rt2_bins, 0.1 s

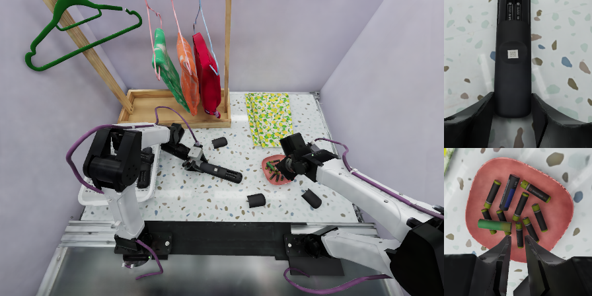R 274 -224 64, 39 -21 -90, -74 -65 -18, 16. L 302 109 21, -27 -86 -44, -96 30 1, 46. Camera 29 26 703, 47 0 -88, 1 -100 0

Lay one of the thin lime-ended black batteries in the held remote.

0 125 130 127 123 124 137 209 128 128 128 128 128 128 255
